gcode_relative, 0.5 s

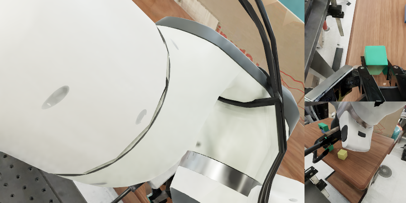R 468 -61 44, -11 70 -71, 99 16 0, 29. Camera 303 -286 731, 29 42 -86, 82 -57 0

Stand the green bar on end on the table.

G91 G1 X-0.6 Y0.6 Z-8.6 A0.0 B0.0 C0.0 S5.6
